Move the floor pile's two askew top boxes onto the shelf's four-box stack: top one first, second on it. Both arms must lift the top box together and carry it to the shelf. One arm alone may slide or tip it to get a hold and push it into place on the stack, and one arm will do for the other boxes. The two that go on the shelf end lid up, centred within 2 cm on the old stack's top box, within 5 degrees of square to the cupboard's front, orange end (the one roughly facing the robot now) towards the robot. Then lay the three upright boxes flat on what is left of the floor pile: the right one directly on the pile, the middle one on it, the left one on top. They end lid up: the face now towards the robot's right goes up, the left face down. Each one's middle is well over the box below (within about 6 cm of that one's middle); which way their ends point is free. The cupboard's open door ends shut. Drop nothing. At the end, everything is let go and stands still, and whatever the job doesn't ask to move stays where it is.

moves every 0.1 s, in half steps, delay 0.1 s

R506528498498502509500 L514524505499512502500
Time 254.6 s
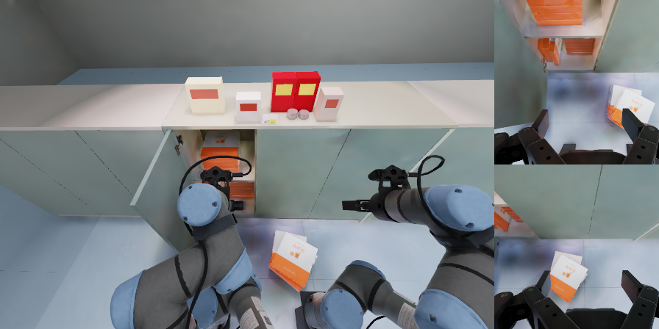C547 R587641330498587550600503498087 L477643332500588548600500499088

R509556495497504518500 L525548508498524507500
R518600491492506529494 L543582513495540512500
R520618488491506536494 L550596517493548512500
R527642486489508542491 L564618520492558515500
R524648483490510546500 L566626521492564517500
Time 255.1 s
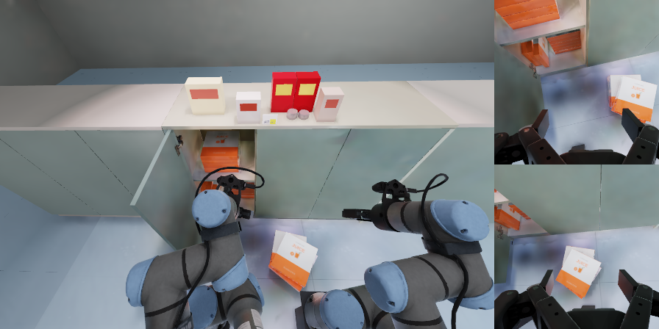C547 R590662328481587546597525493081 L486660335507590544595507469088

R525656479490510546494 L568634523490568517500
R524656475492512546500 L567632523490568517500
R523654469493510543494 L567632523490566517500
R521652465493512543500 L568632521490566517500
R520650459495510541495 L566634521488566518500
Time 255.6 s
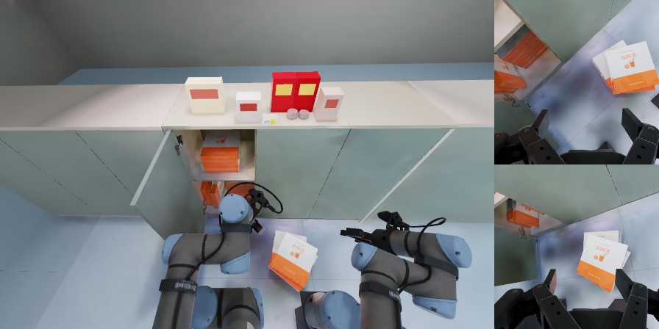C547 R596697322455578543581556483072 L502690340515594531564515425088

R519650455497512540500 L566636521488568518500
R515648448498512538500 L564636522488568518500
R514646444499514535500 L564634522488566518500
R511644435501514533500 L562634522488566518500
R509640429502514531500 L562636522486566518500
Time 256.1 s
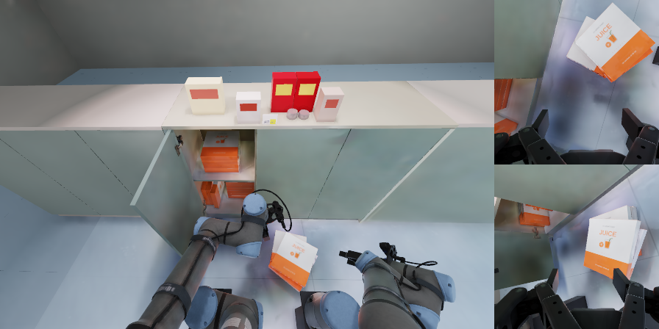C547 R599730310438563547559577475070 L517720345513598514515512402088

R506638424504514528500 L559634525486566518500
R504636424506514528500 L558636523486564518500
R498640432510512528500 L551638521490558515500
R494644440513510532500 L547642520491552513500
R484650457518508534500 L538644517494542510500
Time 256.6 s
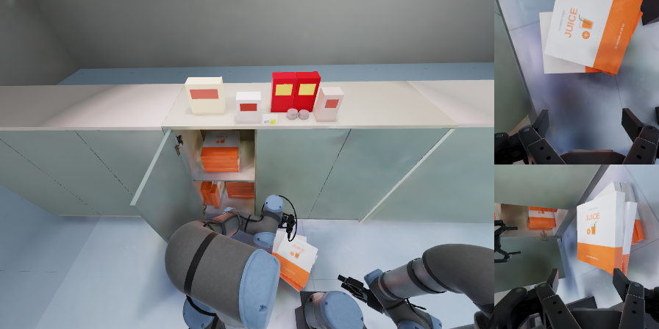C547 R600762294431545557537589475070 L529752350504600500467502406088

R479650469521506538500 L533646514496534507500
R470646488526502541500 L523642508499524504500
R466642497528500542500 L517640508501518504500
R463620510529498536500 L509620504502510501500
R466602513525498530500 L507604502502506501500
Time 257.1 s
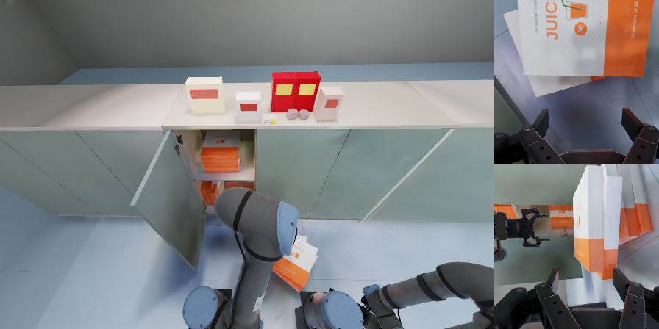C547 R594795291423510563507600493070 L534783352500600499449499414088

R480556510515498517500 L502556501
R491524505506500507500 L500524500
L500500500
hold
hold
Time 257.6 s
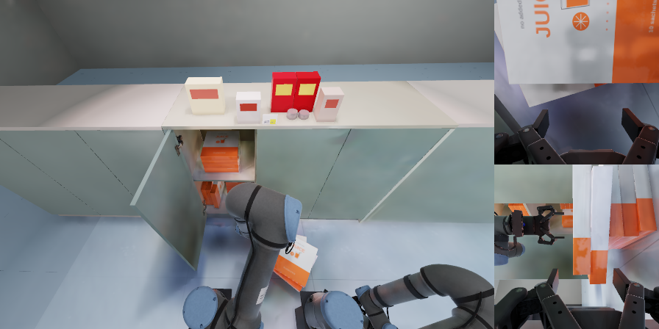C547 R591802292423500563500600500070 L535790352500600500449500414088

hold
L502522499
L503546497
L504568493
L506572492
R478502512 L515558486
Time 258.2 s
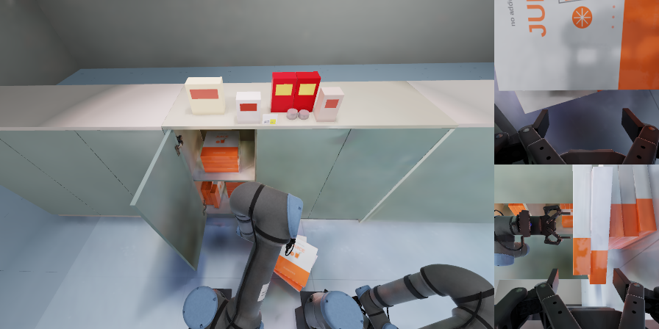C547 R591802292423500563500600500070 L536800351500600500449500414088

R457502524 L522542482500498500500
R439502535501502502492 L531518471500494500500
R440502539501502502492 L536508465500490500500
R447502540501502502488 L541502460500490500500
R450502537498500501495 L541502462498490501500
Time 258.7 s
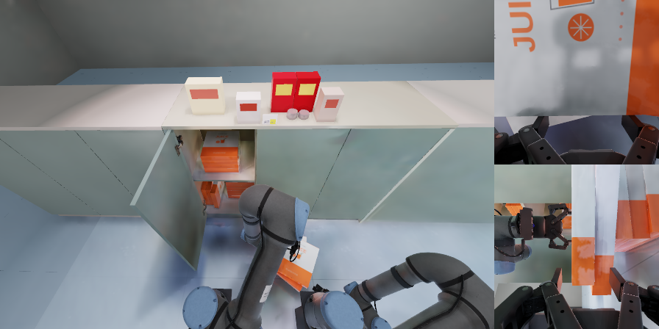C547 R581802300423500564500600500061 L542805345500600501453500412088

R469500521498500501460 L519472478500494500500
R484500509500500500460 L495444495
R498502501500500500460 L469410492510484497500
R498502501500500500461 L459400478518470497500
R500500500 L500500500500500500500
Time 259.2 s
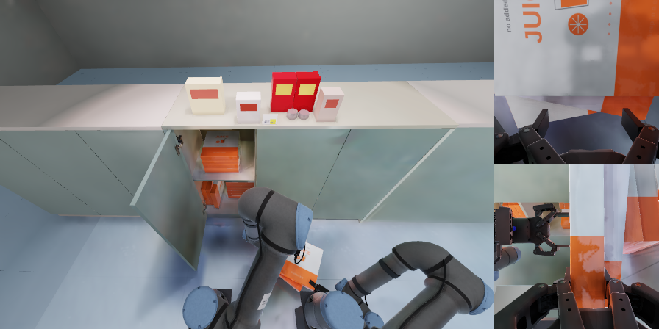C547 R577801303423500564500600500036 L541792341500600505463505407088

R500500500 L500500500500500500500
R503494497 L505516503
R501496498500500500514 L483472482506488498500
hold
hold
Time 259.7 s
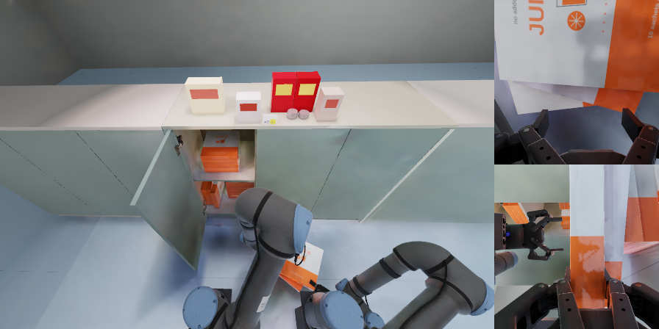C547 R577801303423500564500600500042 L541792341501600506463506407088

R500500500500500500494
R500500500500500500486
R500500500500500500487
hold
hold
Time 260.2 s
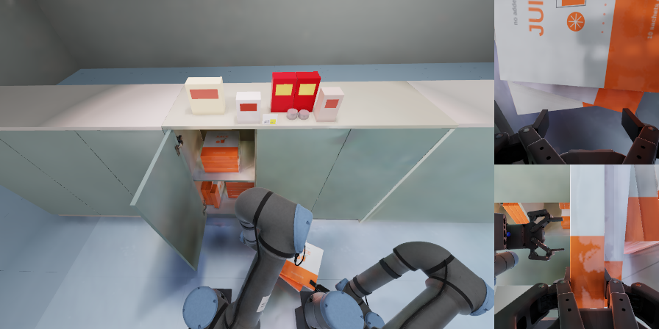C547 R577801303423500564500600500037 L541792341501600505463505407088

hold
R517490502495490497463 L485476492504488499486
R535480505491482496463 L470452483509478495486
R552458515481472491463 L450418470520460490487
R557444519475468486490 L442402462527452486500
R552420529466468480490 L441398444536438482500
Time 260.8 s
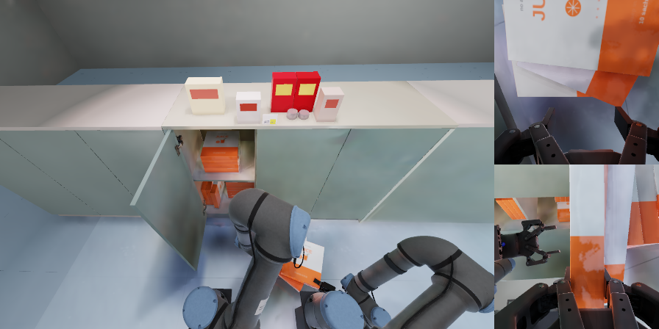C547 R585794305415510552506599490037 L534780335503599516483516403074

R543408534463470477490 L448406433540434481500
R513394538455480473490 L469432432540440479500
R494392537454488469490 L486450442538450479500
R464394535452500470490 L521472471530466479500
R454400538455506471490 L544478494525476477500
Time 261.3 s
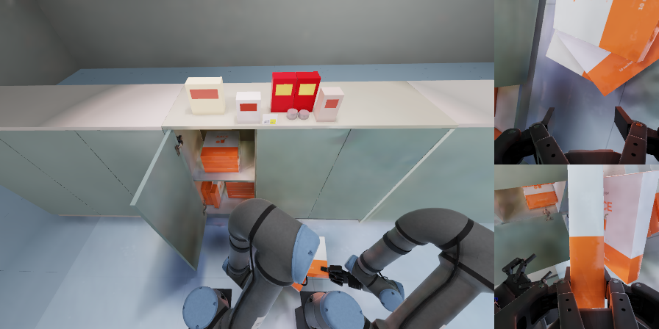C547 R588772313415542530529587460037 L528765322506589546528543414074

R436408540455514473490 L538488510512490484500
R432412546453518472490 L516496504506496492500
R429424551454520475490
R432430556454522477490
R440446554460520482490
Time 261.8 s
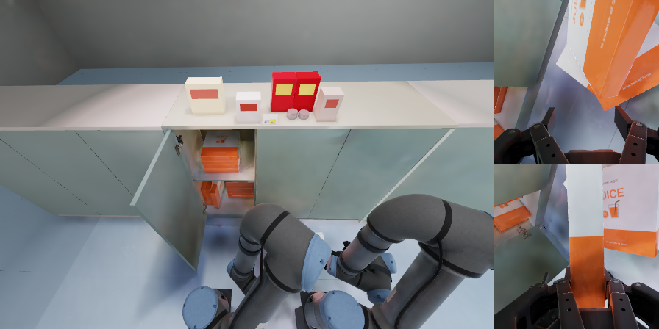C547 R573753323429568520537560428037 L532764323510585551535545418074

R451458547467518484490
R473478528481510491490
R489492511493504496490
hold
hold
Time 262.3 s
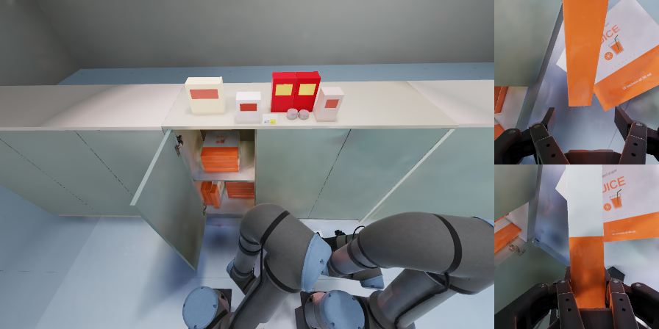C547 R567747329436575515534546418037 L532764323510585551535545418074

hold
hold
L514506513502500499495
R500500500 L530514525505502496495
L543522534507504496489
L543524534507504496493
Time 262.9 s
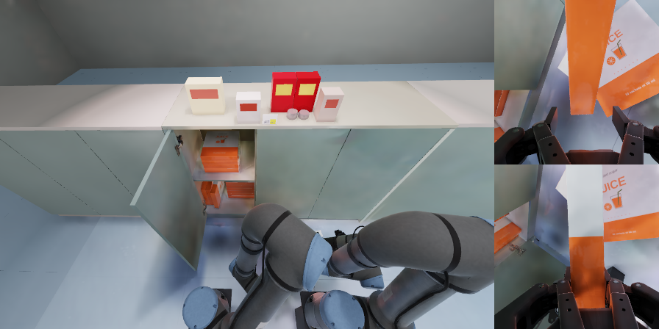C547 R567747329436575515534546418037 L537766327512584553535547419069

L545524535507504496488
L543524536507504496493
L527516522504502499460
L511508509502500499460
L499502498500500500460
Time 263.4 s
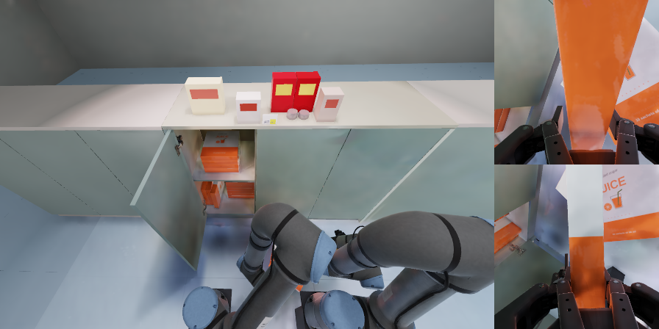C547 R567747329436575515534546418037 L544770333514581556535549420045

L502502499500500500460
R490478507499500504490 L487476506500500506464
R481458514499500511490 L473452514499500511464
R463426525501500518490 L451412524500500516464
R456414529502498522490 L442396529500500521490
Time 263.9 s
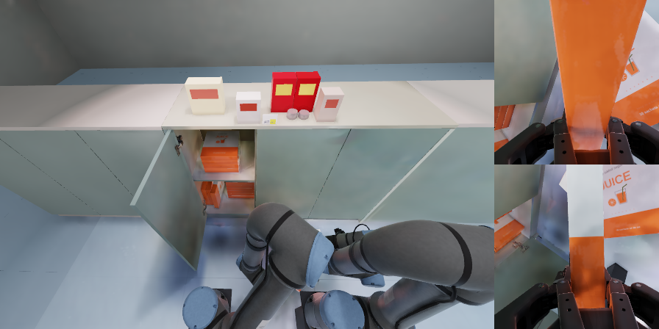C547 R564741331432572515532547418037 L540763335510582556532551420037

R443396534503498524490 L426376533503498524490
R437392536503496526490 L420368534505498526490
R430388534505496526490 L413364532507496525490
R429390534507494525490 L413366532507494525490
R422394532511492524490 L409370529511492524490
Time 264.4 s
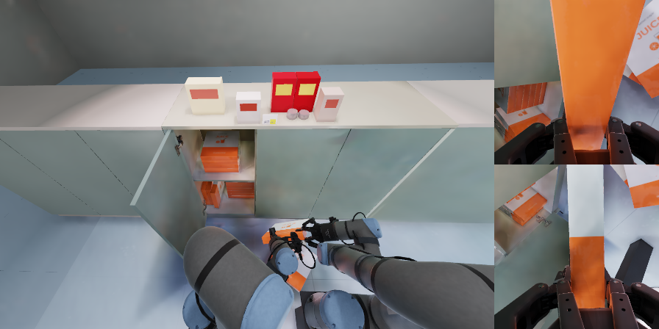C547 R550718338419557515524555420037 L522733342492581559523559422037

R418394533513492523490 L405370531513492523490
R410396529517490522490 L400372528515492523490
R409398529517490522490 L399374526517490522490
R402402527520488521490 L394380523520488521490
R400404528520488521490 L392382522522486521490
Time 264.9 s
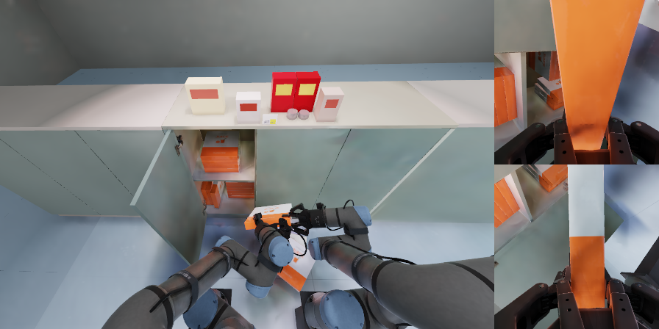C547 R531694346409539514519568429037 L500704349474570567517571432037

R391406526524486520490 L385386519526486520490
R389410527528484519490 L383388518528486519490
R383412528530484519490 L380392517530486519490
R384412530530484517490 L380392517528484517490
R380416537530486517490 L378398525530486517490
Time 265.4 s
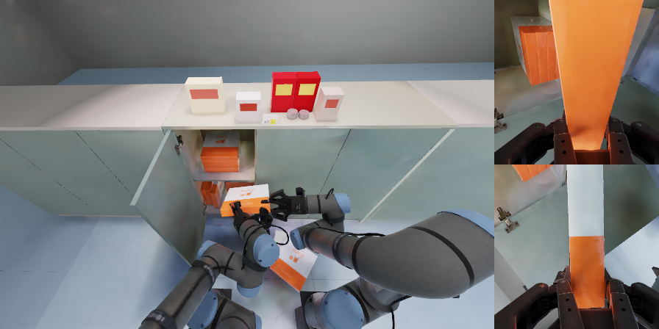C547 R505674352403523510514584448037 L473678353457549576512586451037

R379420544532486518490 L377402534531488516490
R381442564535492515490 L380424560536492517490
R386460581537496515490 L385444580535496515490
R402494598534504509490 L405482605532504512490
R419514603531508508490 L420504617529510508490
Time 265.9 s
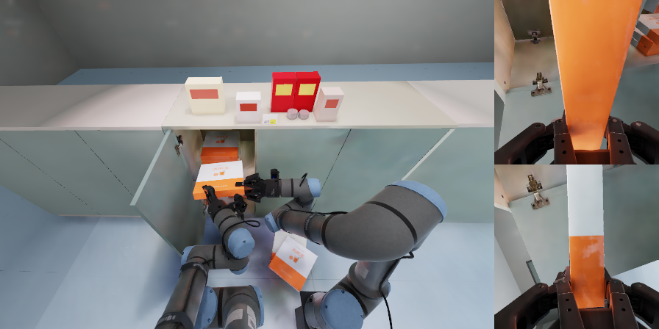C547 R479661368401509509506596474037 L447662367448522583504597477037

R443536603526514503490 L445532623526514505490
R455544600524516504490 L457540622521516502490
R470548587517514502490 L472546607517516502490
R476546577515514502490 L479544595515516500490
R488530545508508500490 L490528555509508502490
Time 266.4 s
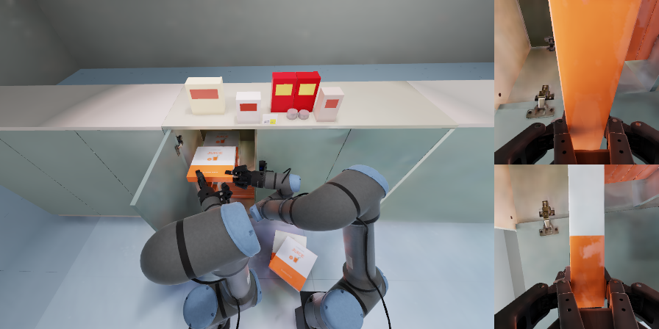C547 R469671389402504521502599489037 L437670393458506591500600493037

R495512520 L496512524
R499498498
hold
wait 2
R504518501502500499490 L505520503504500499490
R508540506504500499490 L510542506
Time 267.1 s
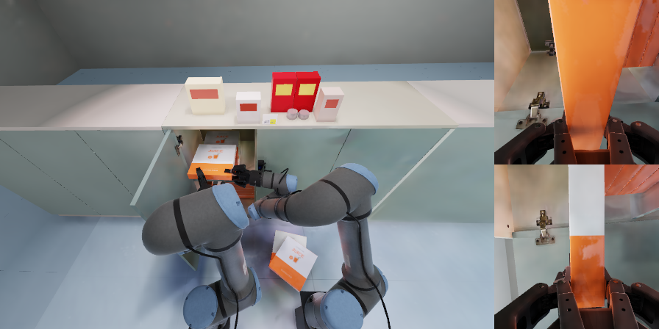C547 R469673392403504523502600491037 L437672396459504591499600495037

R508538506504500499532 L508540506
R505518503502500499532 L505518503
R527502493500500500531
R553500488500500500523
R592498479500500500511 L504502524500498500490
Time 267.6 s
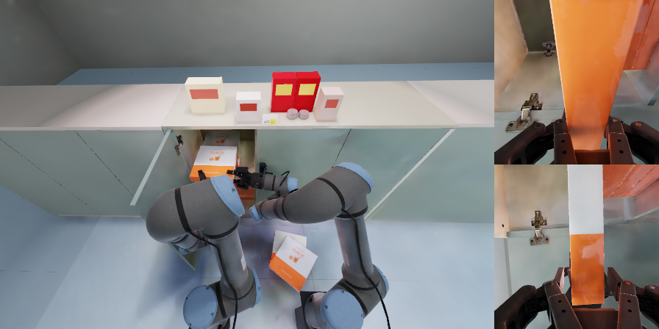C547 R474677391403504523502600493068 L438677397459503591500600496037

R611496475 L511504547498494501490
R634510465498502494500 L514504581498492501490
R642522459499502488500 L512506594496492501490
R642546452496504478500 L507504606
R640556451495504474500 L504504603500496500490
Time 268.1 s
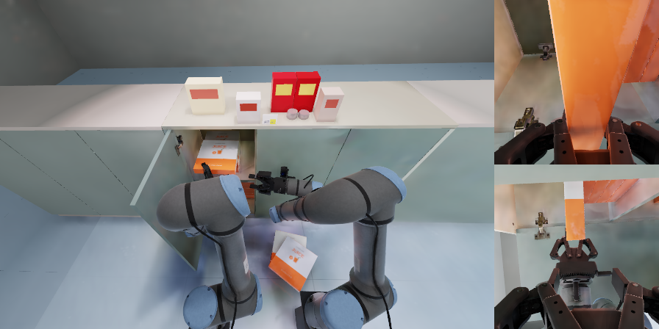C547 R503680383403510524509599492068 L440677414455505589500600495037

R635566448494504471500 L503502595
R635564448494504471500 L503504586
R634566444496506470500 L502502551500498500529
R632568443496506472500 L501502520500498500529
R623576435496504476500 L504502484500500500529
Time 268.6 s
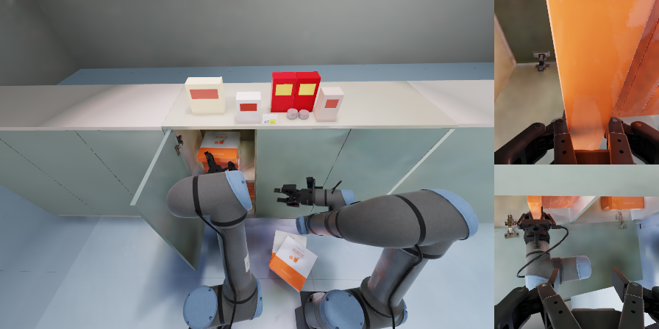C547 R534696371410534527531594487068 L441678429453504588500600495045

R616582431495504481500 L507502471502502499520
R605590421496504485500 L520502445504510499509
R597594417498506486500 L532502429508514500500
R587598410497504490500 L539492431508514500500
R580602407498504492500 L539482448506510500500
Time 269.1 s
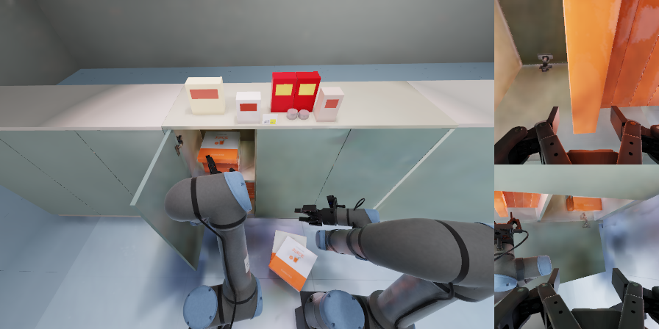C547 R557715353416545529542589484068 L446678418459501591500600499065

R569606404498504499500 L539456475502506499500
R560610402 L542438493
R551610399499504504500 L526452503
R546612396 L511480501
R539612394500504506500
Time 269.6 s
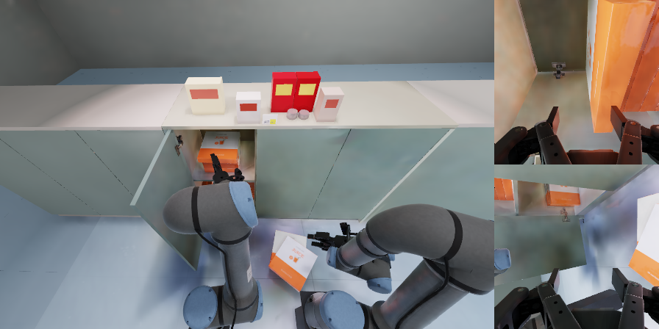C547 R571740331416545531542589482068 L452669415462500592500600500065

R537614394500504508500
R535614395501504510500
R536614397500502508500
R531620402503502512500
R526626408506504515500
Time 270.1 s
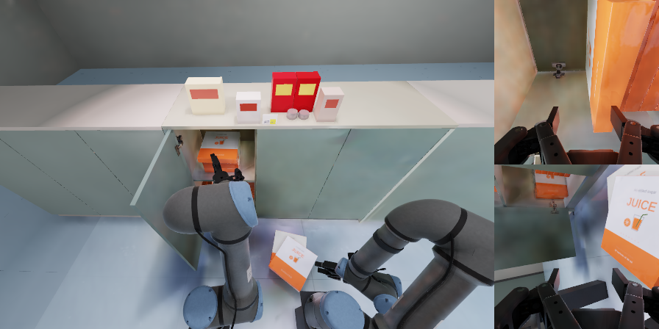C547 R580766308414540533536592482068 L452669415462500592500600500065

R514636423511504524500
R507640436512504528500
R495644458516502535500
R490642472518504536500
R482624488520502536500
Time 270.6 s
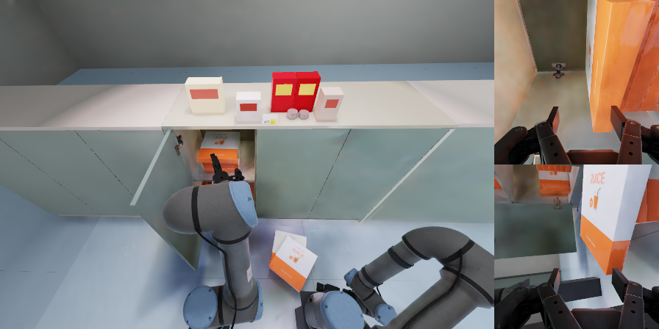C547 R581797295409515539514599492068 L452669415462500592500600500065

R482606497517504531500
R485558500509502518500
R491526498504500507500
R495498497
hold
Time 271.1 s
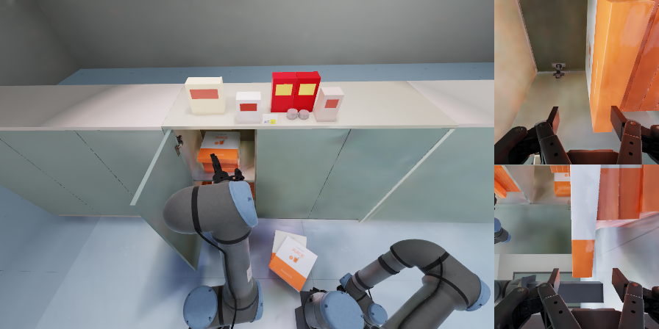C547 R579811295409500541500600500068 L452669415462500592500600500065

hold
hold
R479500508 L519500507
R459500518498502501500 L537500515
R439500525499502502494 L535500536
R435498526499502502494 L516500552
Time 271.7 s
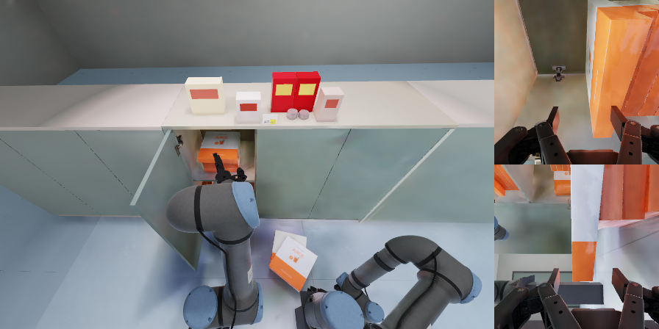C547 R573810298409500541500600500067 L457669417462500592500600500065

R437500526500500500490 L502500568
R442500522500500500495 L503500570
R464500514500500500460 L503500562
R485500504500500500460 L504500551
R498500499500500500460 L503494510
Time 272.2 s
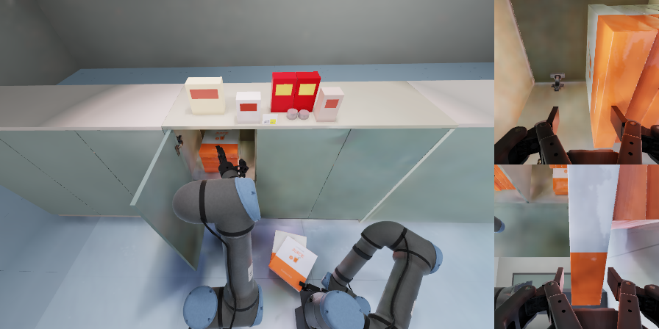C547 R563810302409500541500600500043 L457669431462500592500600500065

R498500499500500500460 L501488473
R510500499500492500463 L498482440
R523500502500484500463 L498478434
R541498505498472501463 L498484457
R548498508500468500490 L499492482
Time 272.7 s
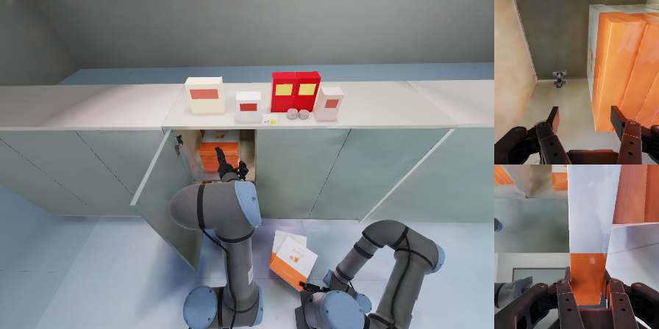C547 R566810302406500533500600500037 L457667422462501592500600499065

R549498511500466500490
R544500511500470500490
R527500509500482500517
R514500505500492500517
R501500502500512500517
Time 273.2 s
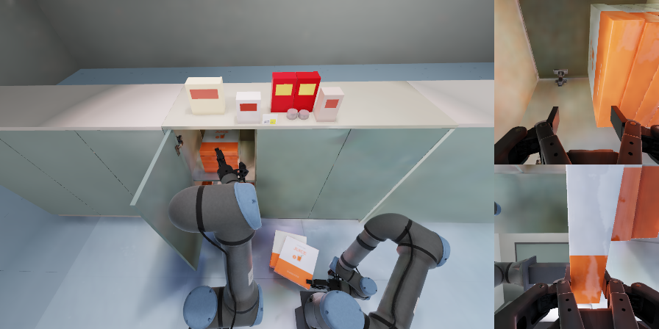C547 R574810304401500515500600500042 L457666422462500592500600500065

R501500502500526500511
R499500502500542500500
R496502501500550500500
R496502501500550500500
R498502499500546500500
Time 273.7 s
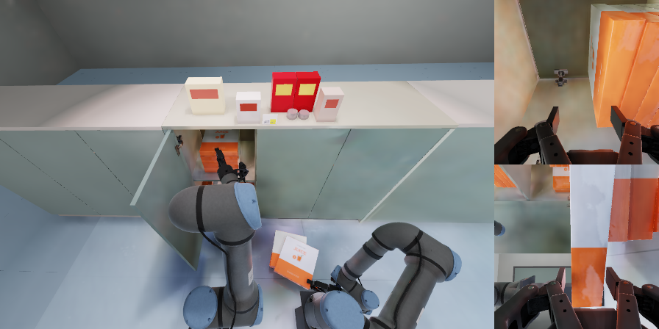C547 R574810304410500544500600500054 L457666422462500592500600500065

R498500501501526502500
R498500499501512502500
hold
hold
hold
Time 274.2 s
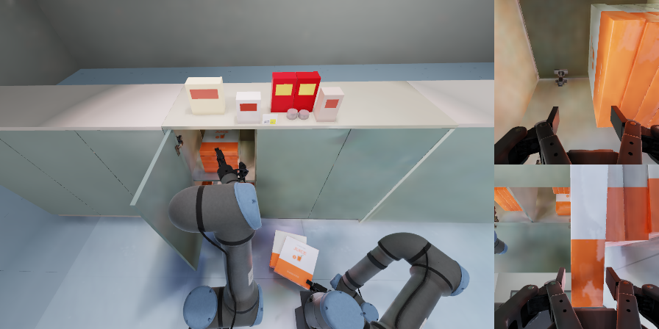C547 R574810304416500554500600500054 L457666422462500592500600500065

hold
R496500501500510500500 L489490476496494501500
R493500504500520500500 L478482452492490502500
R492500502498518501460 L460468416485482504500
R496500501498508501460 L453464399483478507500
R500500500498500501460 L441454377479472508500
R498498501500500500463 L437454370477470508500
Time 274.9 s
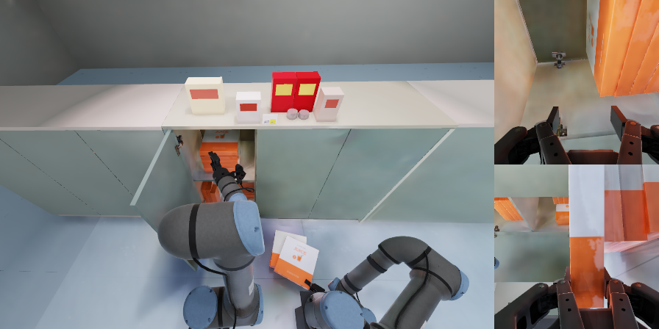C547 R573811305421500561500600500036 L449660404449508586497599489065

R498470501500498500463 L435450362475470509505
R500442500499498498463 L435452364477470508505
R506404507490490494490 L438452368477470508506
R511388511483484492490 L440454371479470508500
R517366524471470485490 L449460390481476507500
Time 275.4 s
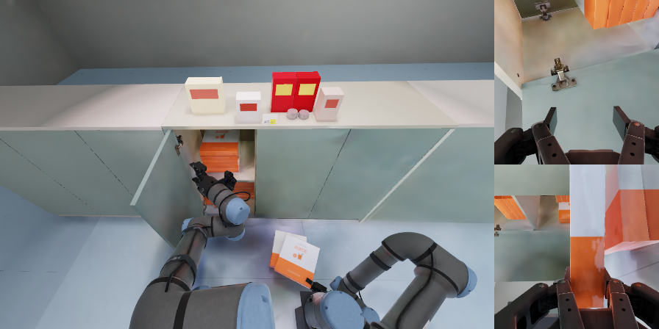C547 R574796306418505557502600495037 L435649374430519569496595470071

R523360531464462481490 L455468405485480504500
R516354541459458478490 L475482447490488503500
R508354545461460480490 L489494476496494501500
R482356548470464483490
R466358551478466487490
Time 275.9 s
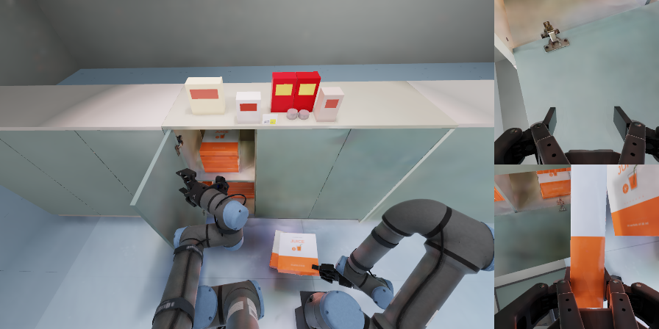C547 R576764315408530525522593470037 L429645362424521561497593463072

R443366549488472493490
R433368552493476496490
R418374548498482499490
R411378547501484502490
R404384543505486503490
